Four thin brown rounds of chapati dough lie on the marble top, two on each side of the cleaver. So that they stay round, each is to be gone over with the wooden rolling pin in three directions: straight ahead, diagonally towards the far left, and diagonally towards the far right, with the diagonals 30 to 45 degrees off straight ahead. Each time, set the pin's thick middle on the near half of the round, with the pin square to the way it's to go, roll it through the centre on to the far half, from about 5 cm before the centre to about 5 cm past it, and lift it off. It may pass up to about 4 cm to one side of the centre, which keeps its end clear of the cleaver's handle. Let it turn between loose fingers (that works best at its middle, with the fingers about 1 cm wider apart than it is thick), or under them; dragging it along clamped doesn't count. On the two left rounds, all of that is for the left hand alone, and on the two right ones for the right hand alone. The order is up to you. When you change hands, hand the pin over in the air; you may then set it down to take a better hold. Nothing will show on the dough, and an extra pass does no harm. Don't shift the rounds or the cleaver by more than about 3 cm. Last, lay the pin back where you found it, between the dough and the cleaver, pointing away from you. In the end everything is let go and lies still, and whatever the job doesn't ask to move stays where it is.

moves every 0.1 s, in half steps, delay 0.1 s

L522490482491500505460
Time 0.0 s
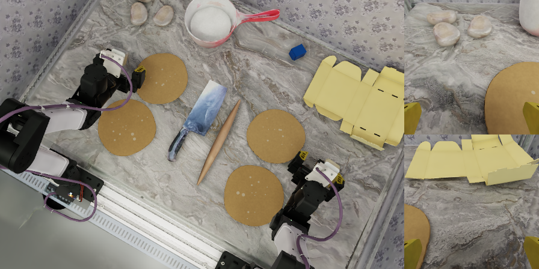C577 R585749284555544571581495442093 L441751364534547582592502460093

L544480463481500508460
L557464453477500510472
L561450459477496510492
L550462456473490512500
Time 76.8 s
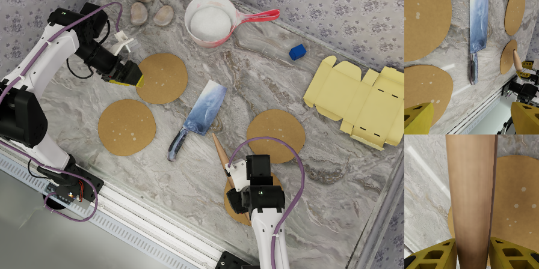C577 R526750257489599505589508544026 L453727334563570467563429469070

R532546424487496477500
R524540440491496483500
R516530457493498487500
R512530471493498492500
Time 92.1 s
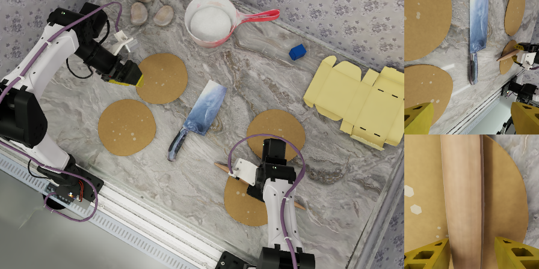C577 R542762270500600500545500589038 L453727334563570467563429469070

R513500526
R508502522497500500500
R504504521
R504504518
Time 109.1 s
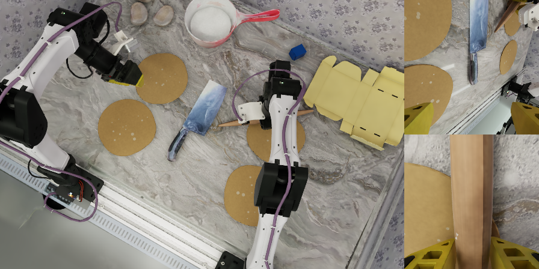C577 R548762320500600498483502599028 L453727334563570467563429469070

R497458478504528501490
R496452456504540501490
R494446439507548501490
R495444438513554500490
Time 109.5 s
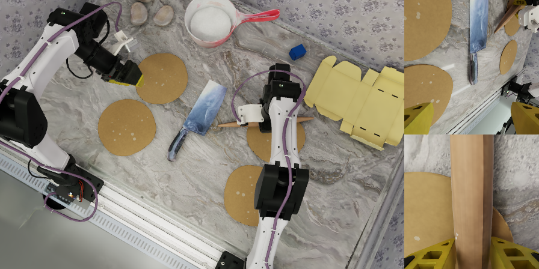C577 R547762315499600495494505600028 L453727334563570467563429469070

R496444451520556498490
R497452465527556495490
R498462470528556497504
R501468488525542497500
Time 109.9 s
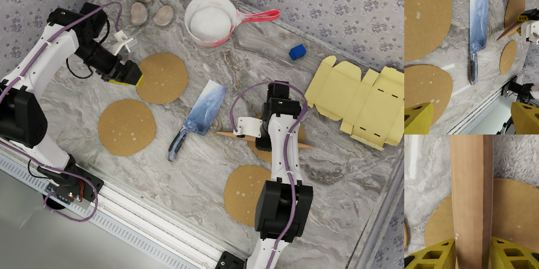C577 R545759301499600492518508598028 L453727334563570467563429469070

R501476498525540497490
R502482504527536495490
R501486496525536497490
R503478505525528497490
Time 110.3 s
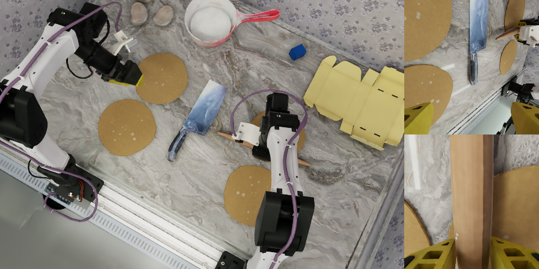C577 R545761294499600494538506592028 L453727334563570467563429469070

R504470521525518497490
R505468529522512497490
R505468527520508498490
R506468522520506498504
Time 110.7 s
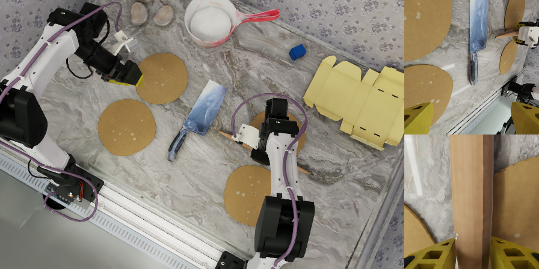C577 R545761294500600496543503590028 L453727334563570467563429469070

R506468522520504498500
R505472519517502498490
R506488512508500499490
R509508505500500500490
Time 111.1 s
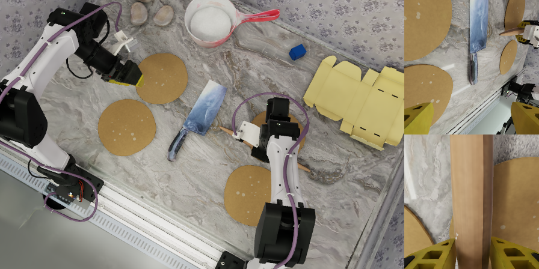C577 R545757296501600504545496589028 L453727334563570467563429469070

R508520499494500501490
R511524496492500501490
R514530496489500501490
R514534496486500502490
R514534496486498502504
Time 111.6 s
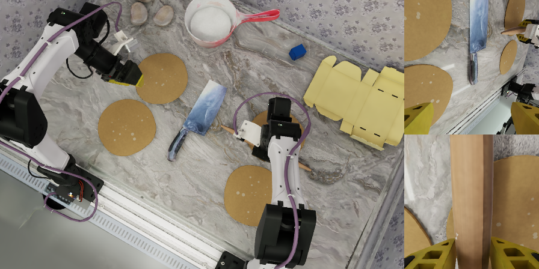C577 R546758296501600504545496589028 L453727334563570467563429469070

R510528497489498501500
R507518498492498501490
R506516499492496501490
R506516499492496501490
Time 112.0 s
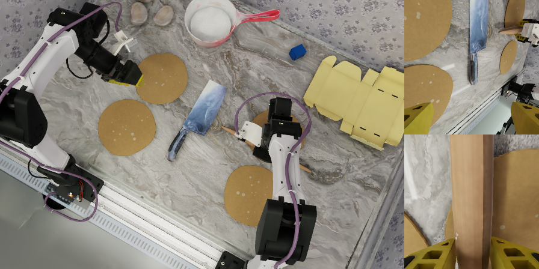C577 R546760296501600502546498589028 L453727334563570467563429469070

R506516499492496501490
R504514495492498501490
R502510491493498502490
R500504490
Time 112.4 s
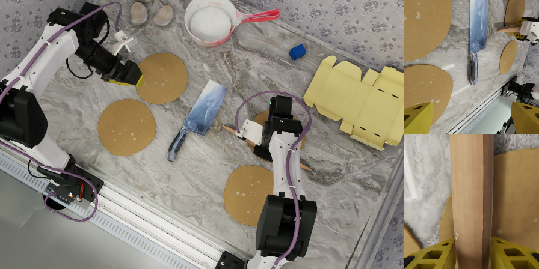C577 R547762297500600501545499589028 L453727334563570467563429469070

R499500492496500502504
R499500494
R498500496497500500490
hold
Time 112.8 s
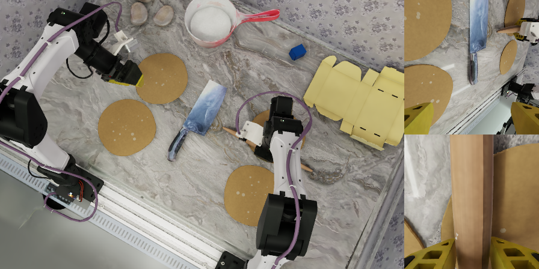C577 R547762296500600499545501589028 L453727334563570467563429469070

hold
hold
hold
hold
R502502504500498500514
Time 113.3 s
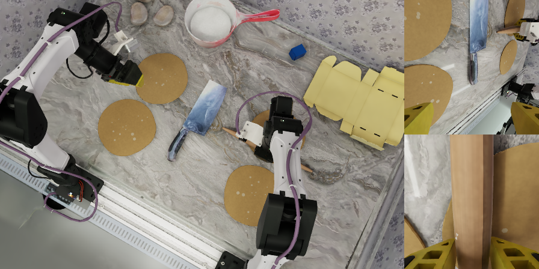C577 R547762296500600498545502589028 L453727334563570467563429469070

R504504508500498500512
R513502526500498500508
R522502543
R534502560
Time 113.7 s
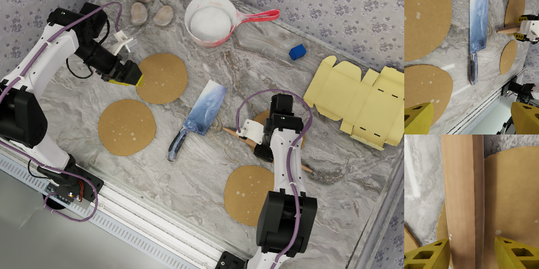C577 R548762298500600498544502590039 L453727334563570467563429469070

R540502569
R528502545
R524502537
R520502526
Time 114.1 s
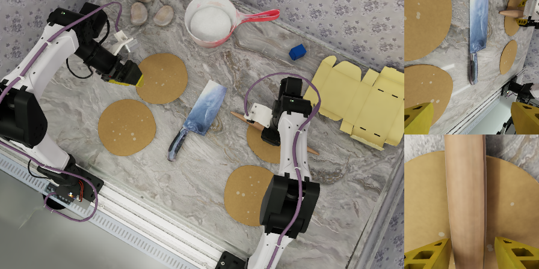C577 R554762310500600501545499589039 L453727334563570467563429469070

R522502533
R518506519
R514506514
R511506509
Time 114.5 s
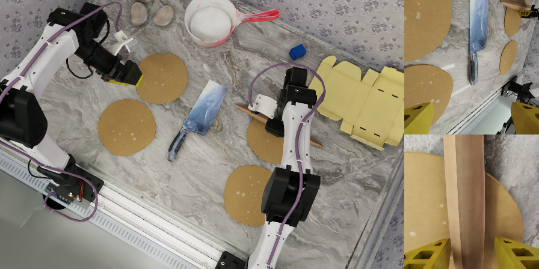C577 R557761317500600500544500590039 L453727334563570467563429469070

R511504511
R511506511
R511506509
R511508509
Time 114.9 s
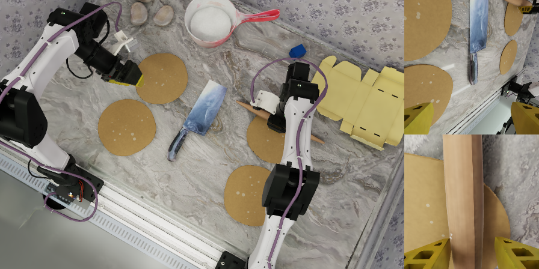C577 R558761320500600500544500590039 L453727334563570467563429469070

R511508509
R511508506
R509508502
R505508497
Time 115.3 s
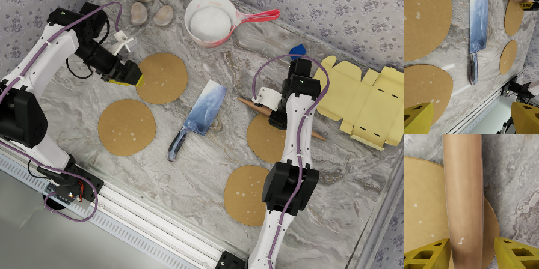C577 R559761322500600499544501590039 L453727334563570467563429469070

R504508495
R504508495
R504508495
R504508495
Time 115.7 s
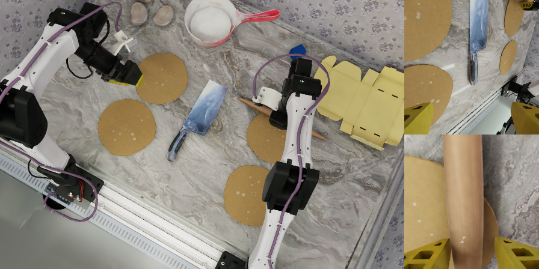C577 R559761322500600499544501590039 L453727334563570467563429469070

R502508497
R500504497
hold
hold
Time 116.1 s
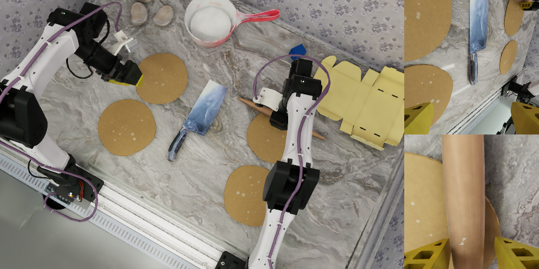C577 R560762321500600498544502590039 L453727334563570467563429469070

hold
R498500499500500500482
R498502499500500500482
R499500502501500498490
R499502502501500498493
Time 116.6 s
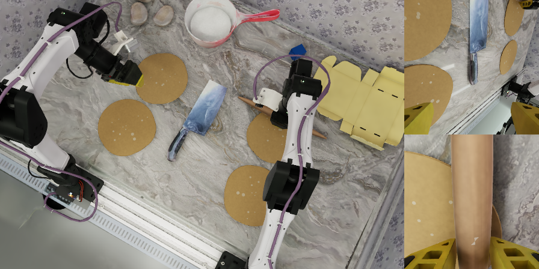C577 R560762321500600498544502590028 L453727334563570467563429469070

R499502502500500500493
R499500502502500501493
R489480491503514500490
R478458480504526501490
R462452465504540501504
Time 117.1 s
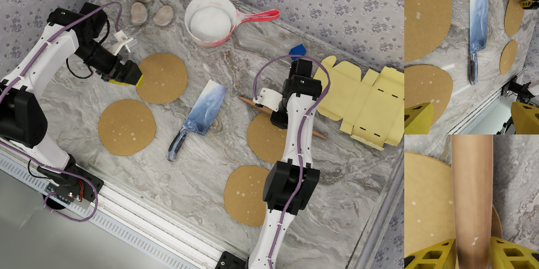C577 R560762320500600498547502588028 L453727334563570467563429469070

R452446454506548502500
R442444460511552499490
R439442475520554498490
R441446487527556495504
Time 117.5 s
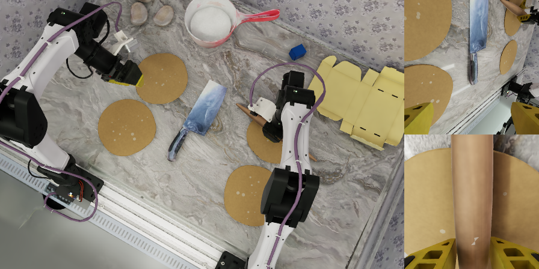C577 R553761308498600491563508577028 L453727334563570467563429469070

R446454491529556495500
R464460507528544497490
R470470515528540497490
R474476520527538498504
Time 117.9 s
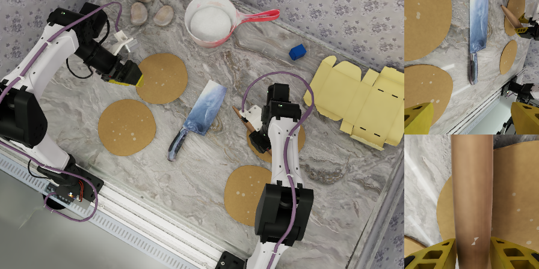C577 R545759301499600494578505562028 L453727334563570467563429469070

R471480511524536499500
R475472519524528499490
R484464530524520499490
R493460538524512499504
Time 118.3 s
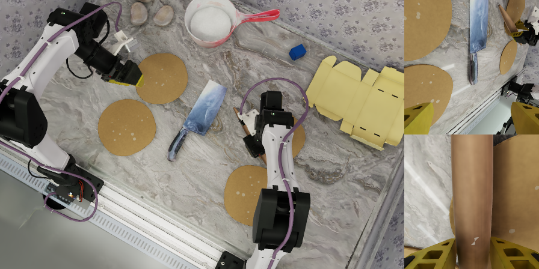C577 R542761298500600495587503549028 L453727334563570467563429469070

R496462535522508497500
R495462532521504499490
R494462531521504499490
R495466526517502498504
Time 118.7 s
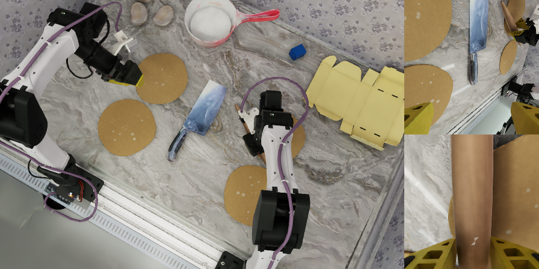C577 R541759300500600500588500547028 L453727334563570467563429469070

R499486517508502499500
R505508509499500502490
R509518505494500501490
R513522503492500501504
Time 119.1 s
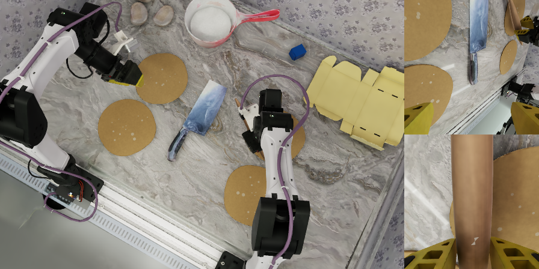C577 R541757302500600504589498546028 L453727334563570467563429469070

R513528503490500500500
R516532502489498501490
R516536500486498502490
R514532498489500501504
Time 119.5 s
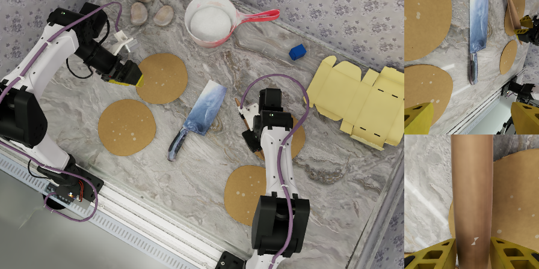C577 R541758302500600504589498546028 L453727334563570467563429469070

R512526497489498501500
R514520496490498500490
R512520497490498500490
R511522496489498501504
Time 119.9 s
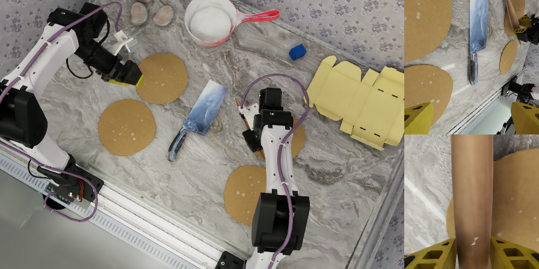C577 R541759302500600503589498546028 L453727334563570467563429469070

R511522496490498503500
R510520490489498501490
R507512488492498501490
R502502491494498501504
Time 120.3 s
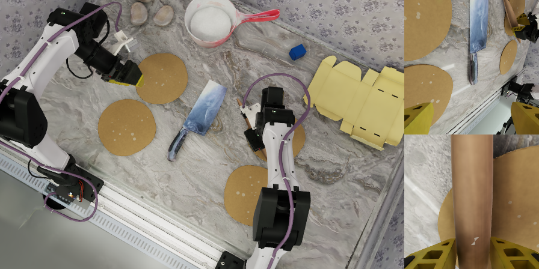C577 R543761303500600500589500546028 L453727334563570467563429469070

R499498494
R498500496497500500490
hold
R498502499500500500504
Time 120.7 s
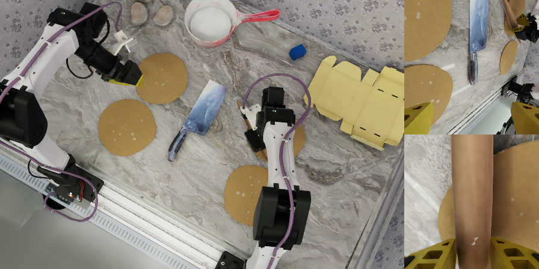C577 R543761302500600499588501547028 L453727334563570467563429469070

hold
R500502500500500500490
R503506500500500500514
R506508502500498500512
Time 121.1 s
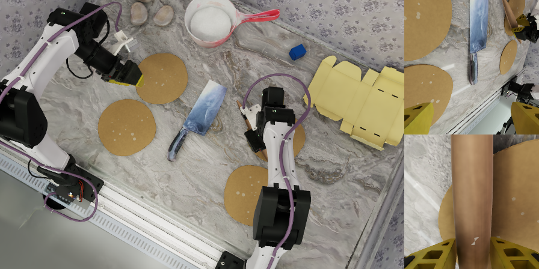C577 R543761302500600498588501547029 L453727334563570467563429469070

R526508513500498500508
R544508522
R566504532
R577502538
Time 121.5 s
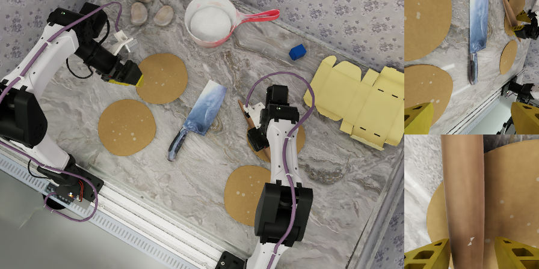C577 R548762305499600499588501547039 L453727334563570467563429469070

R557502524
R549504518
R540504511496494499500
R542504515
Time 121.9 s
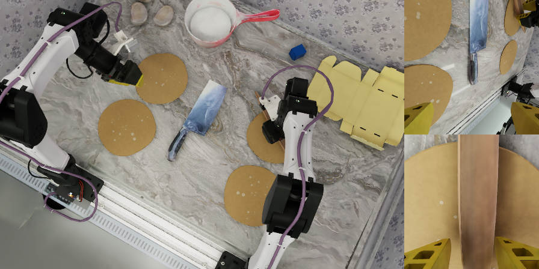C577 R557761310499600500588501547039 L453727334563570467563429469070

R537504508
R530504503
R526504503496500499500
R525504504
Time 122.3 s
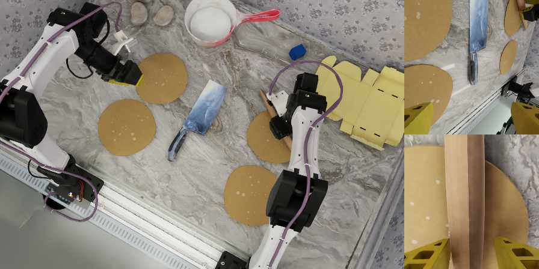C577 R562761313499600500588501548039 L453727334563570467563429469070

R523506503
R523506503
R522506502
R520506503
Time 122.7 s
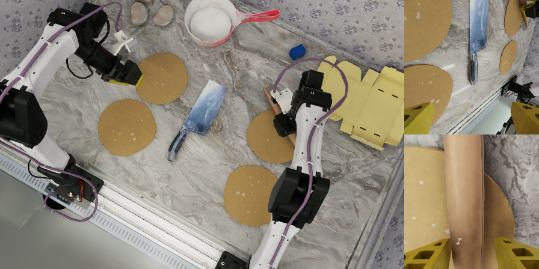C577 R565761314499600500588501547039 L453727334563570467563429469070

R519506502
R514506498
R511508496
R508508496
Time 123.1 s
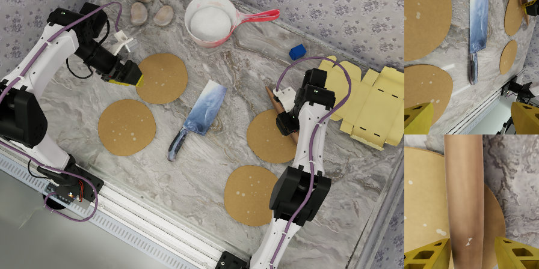C577 R567761315499600500588501547039 L453727334563570467563429469070

R508508496
R508506496
R505506497
R505504497
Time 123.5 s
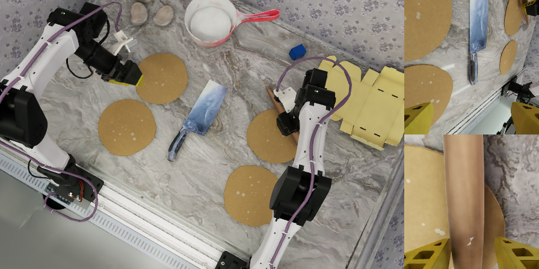C577 R567761315499600499588501547039 L453727334563570467563429469070

R504504498
hold
hold
hold
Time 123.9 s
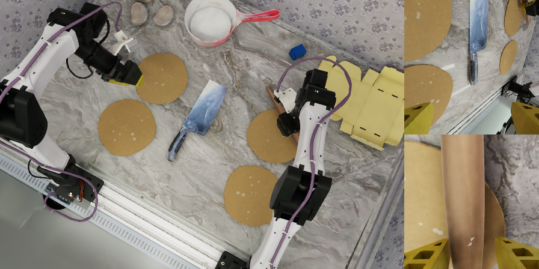C577 R567762315499600498588501547039 L453727334563570467563429469070

hold
hold
R499500502502502501482
R499500502500502500482
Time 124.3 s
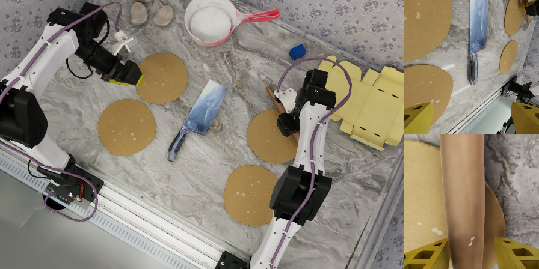C577 R568762315499600498588501547035 L453727334563570467563429469070

R500500503502502501490
R500500503503502500493
R500498503503502500493
R500500503503502500493
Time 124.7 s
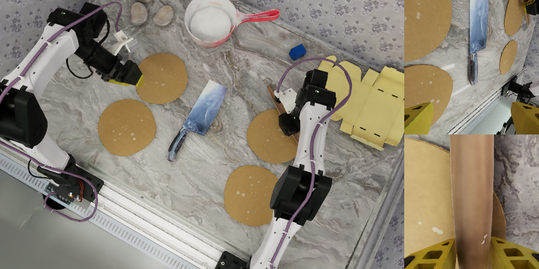C577 R568762314499600498588502547028 L453727334563570467563429469070

R486466499503512500490
R472432496503522500490
R446418491501536498490
R426404485503546500504
R401406481503550500500
